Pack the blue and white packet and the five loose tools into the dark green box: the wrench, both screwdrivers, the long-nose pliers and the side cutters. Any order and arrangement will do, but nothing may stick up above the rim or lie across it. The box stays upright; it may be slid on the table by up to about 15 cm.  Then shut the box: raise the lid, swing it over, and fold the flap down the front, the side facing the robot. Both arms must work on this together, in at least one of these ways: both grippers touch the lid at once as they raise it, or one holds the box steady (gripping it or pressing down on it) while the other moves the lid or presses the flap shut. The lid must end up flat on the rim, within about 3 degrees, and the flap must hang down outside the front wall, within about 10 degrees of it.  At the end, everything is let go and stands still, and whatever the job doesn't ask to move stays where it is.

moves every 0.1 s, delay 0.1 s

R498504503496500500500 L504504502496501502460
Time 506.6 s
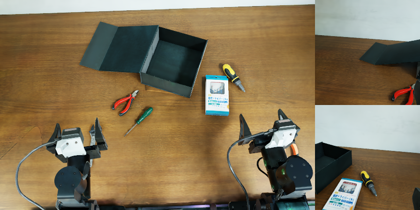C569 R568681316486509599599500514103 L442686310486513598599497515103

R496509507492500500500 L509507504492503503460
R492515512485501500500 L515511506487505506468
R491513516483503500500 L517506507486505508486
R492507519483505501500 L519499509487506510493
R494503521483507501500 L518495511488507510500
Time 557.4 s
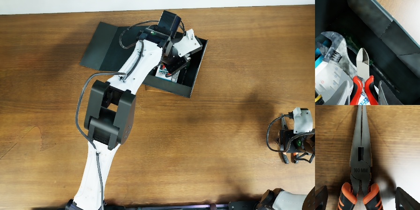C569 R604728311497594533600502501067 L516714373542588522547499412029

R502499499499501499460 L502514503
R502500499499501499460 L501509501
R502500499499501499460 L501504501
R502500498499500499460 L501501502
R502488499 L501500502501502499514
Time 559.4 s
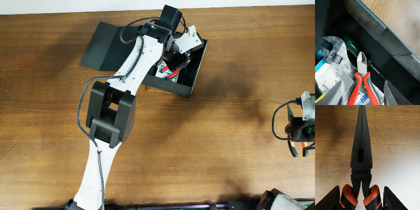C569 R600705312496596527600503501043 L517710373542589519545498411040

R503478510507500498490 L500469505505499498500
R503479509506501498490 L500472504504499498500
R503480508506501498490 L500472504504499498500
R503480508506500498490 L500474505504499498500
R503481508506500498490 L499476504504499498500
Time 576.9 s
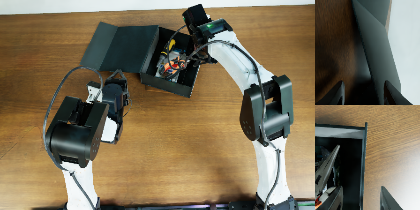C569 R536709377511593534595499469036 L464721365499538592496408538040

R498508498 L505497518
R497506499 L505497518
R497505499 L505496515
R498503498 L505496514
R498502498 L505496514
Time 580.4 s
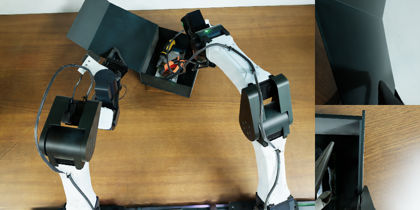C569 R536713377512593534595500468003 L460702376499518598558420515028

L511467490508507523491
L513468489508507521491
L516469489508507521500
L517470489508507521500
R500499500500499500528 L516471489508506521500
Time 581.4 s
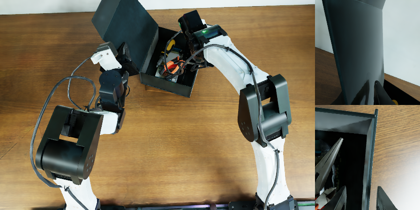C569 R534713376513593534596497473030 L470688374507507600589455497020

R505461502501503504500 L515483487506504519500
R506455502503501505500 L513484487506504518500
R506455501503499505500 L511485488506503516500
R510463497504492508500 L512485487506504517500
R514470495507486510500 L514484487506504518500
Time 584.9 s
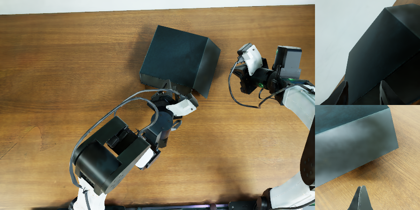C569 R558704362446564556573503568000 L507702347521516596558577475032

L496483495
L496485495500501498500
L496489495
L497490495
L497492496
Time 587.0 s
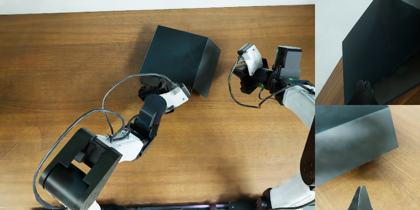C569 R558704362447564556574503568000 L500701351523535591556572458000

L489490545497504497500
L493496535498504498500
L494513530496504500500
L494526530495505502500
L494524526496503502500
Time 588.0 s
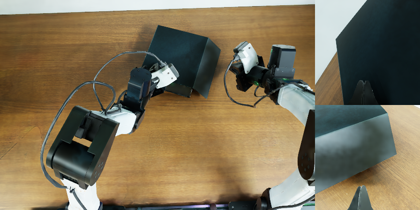C569 R555706366447562558574499568000 L495707366529542586557564449000

R468538506495502501500 L498504509
R467537506495502501500 L498504509
R476528503495502501500 L498503507
R478522503496502501500 L499501505
R478514508 L499501502
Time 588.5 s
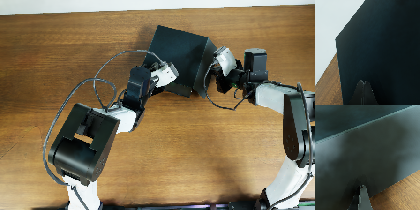C569 R544718368447564556574501568000 L495708368529542586556566449000

R475514509
R474514509
R482509507
R488505505
R492502504
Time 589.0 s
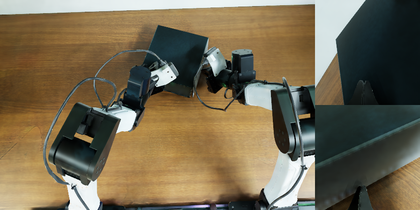C569 R537722370448565556574502567000 L495708368529541586556566450000

R493501504
R492501504
R493502502
R505499497 L500490500
R516495493 L500479500
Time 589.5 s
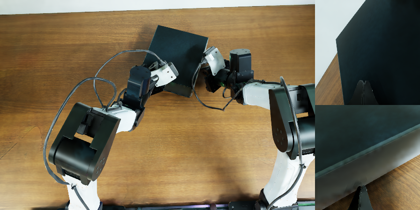C569 R536723371449564557575502566000 L495708368529542586556566450000

R528482489 L499460496
R537470484 L497441491
R535454484502498500540 L496428487506499497540
R525443488505497500540 L495424484508499496540
R514451489505496500523 L494440483506499497523
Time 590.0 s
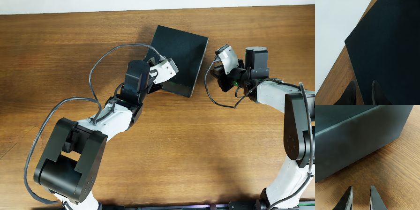C569 R547716368450567555577505564028 L493696365528546584554565447027

R510460494505496501500 L495456484504499498500
R508471498505497501500 L497473490503499498500
R506479499505497501500 L499482494502499498500
R504483499504497500500 L499488495
R503484498504497500500 L500488496
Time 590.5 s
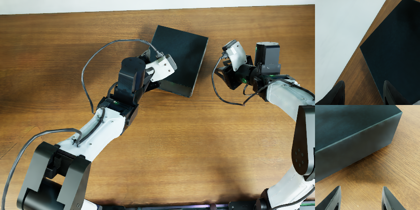C569 R549708367449566555576504565040 L492685361529543586555566448039

R504483499504498500500 L500487496
R504483499504498501500 L500487496
R503486500504498501500 L500488497
R501491500 L501493497
R500497499 L501499498
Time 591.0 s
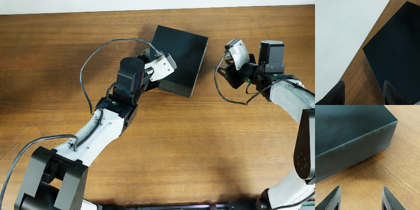C569 R550704367448564556575503566040 L492682361529541586556566450039

hold
hold
hold
hold
hold
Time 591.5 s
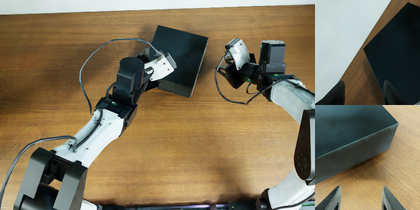C569 R550704366447564556574503567040 L492682361529541586557565450039

hold
hold
hold
hold
hold
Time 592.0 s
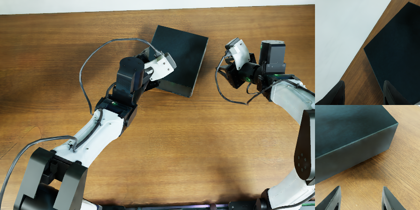C569 R550704366447564556574503567040 L491682361529541587557566450039

hold
hold
hold
hold
hold
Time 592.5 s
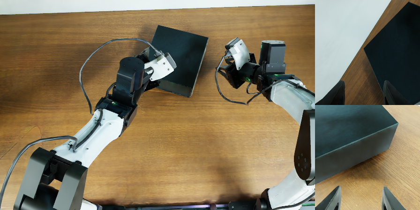C569 R550704366447564556574503567040 L491682361529541587557566450039

done
